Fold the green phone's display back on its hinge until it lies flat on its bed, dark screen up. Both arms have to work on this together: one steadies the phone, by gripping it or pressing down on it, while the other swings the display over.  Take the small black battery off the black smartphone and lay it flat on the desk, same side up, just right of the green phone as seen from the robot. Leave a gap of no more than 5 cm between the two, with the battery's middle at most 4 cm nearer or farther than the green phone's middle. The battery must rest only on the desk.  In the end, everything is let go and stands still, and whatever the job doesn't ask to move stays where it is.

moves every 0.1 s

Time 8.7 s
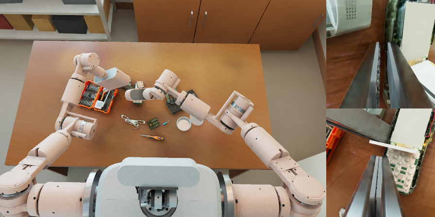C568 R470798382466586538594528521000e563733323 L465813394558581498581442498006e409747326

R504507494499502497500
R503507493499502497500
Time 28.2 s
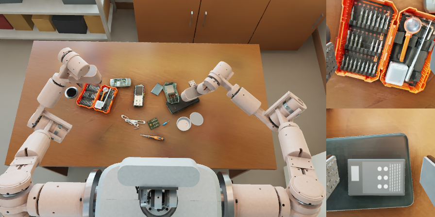C568 R540809386488595529592500539070e610737327 L417788389501599513600499498081e385742327

R499510499
R500505500500500500475
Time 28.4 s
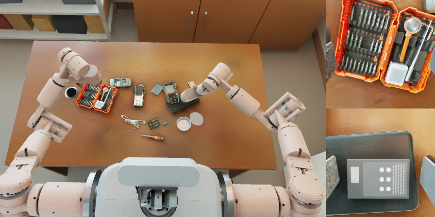C568 R540811386488595529592500539063e610738326 L417788389501599513600499498081e385742327

R500501500500500500475
R499500500500500500490
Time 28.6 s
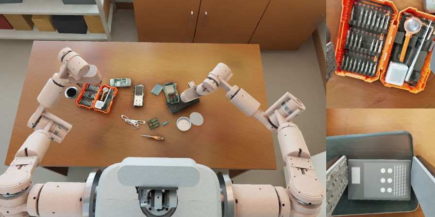C568 R539811386488595529592500539053e610738326 L417788389501599513600499498081e385742327

R499500500500500500493
R500500500500500500493
R500500500500500500493
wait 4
R499487500
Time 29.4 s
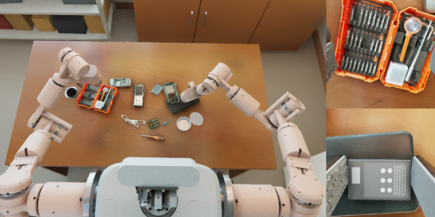C568 R539811386488595529592500539053e610738326 L417788389501599513600499498081e385742327

R499474500
R481470499500503501490
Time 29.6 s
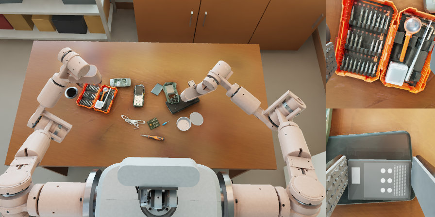C568 R539806385489595528593500537053e608736328 L417788389501599513600499498081e385742327

R462470498500507501490
R446483496501509500490
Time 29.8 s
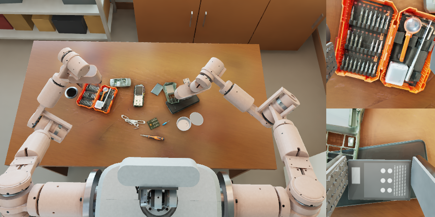C568 R532801384489595528594501533053e603734330 L417788389501599513600499498081e385742327

R439495495501510500490
R437499493500509500490
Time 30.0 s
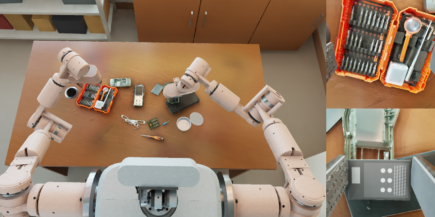C568 R520800385492595530597500524053e590732330 L417788389501599513600499498081e385742327

R439500493500509500490e430492488
R445503494500509500490e436490485
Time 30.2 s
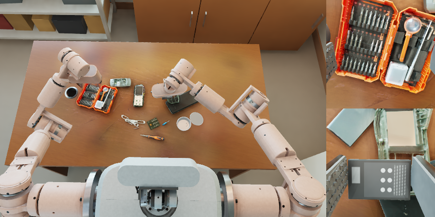C568 R506800384496595531599500515053e573730327 L417788389501599513600499498081e385742327

R450507493500509501490
R466516494500505500490
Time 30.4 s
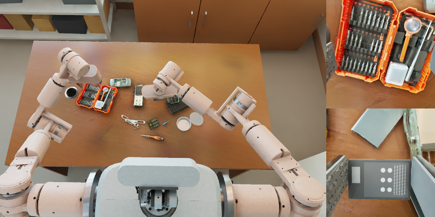C568 R497803383497595531600500509053e562728324 L417788389501599513600499498081e385742327

R478524495
R491524498
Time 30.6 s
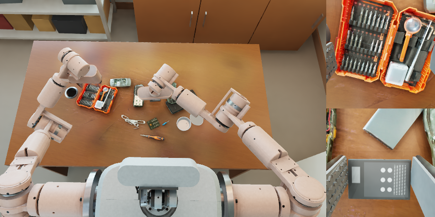C568 R494808383497595531600500508053e558727322 L417788389501599513600499498081e385742327

R497522498
R499516499
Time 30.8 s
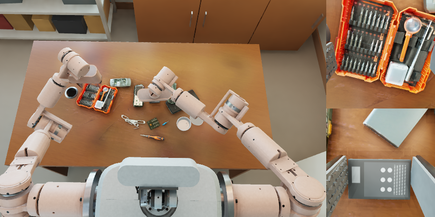C568 R494812383497595532600501508053e557729321 L417788389501599513600499498081e385742327

R500511499
R499505500
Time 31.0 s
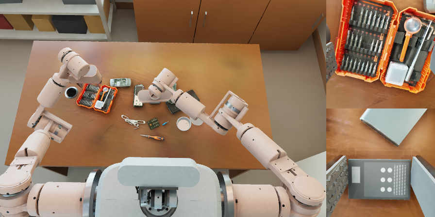C568 R494814383497595532600501508053e557729321 L417788389501599513600499498081e385742327

hold
hold
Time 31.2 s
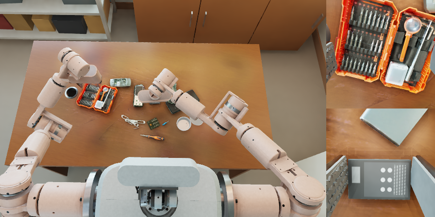C568 R494814383496595532600501509053e557730321 L417788389501599513600499498081e385742327

hold
R500500500500500500514
